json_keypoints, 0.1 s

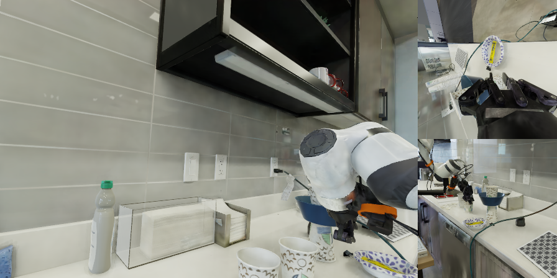R 421 -159 129, 3 -76 -65, -4 65 -76, 33. Camera 237 531 316, 75 -65 7, -66 -75 6
{"arm": {"points": [417.2, -67.3, 206.5, 421.6, -176.0, 149.3, 419.6, -141.6, 108.6]}}

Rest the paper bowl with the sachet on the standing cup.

{"arm": {"points": [391.6, -81.2, 169.7, 394.3, -190.2, 113.0, 393.2, -156.1, 72.3]}}
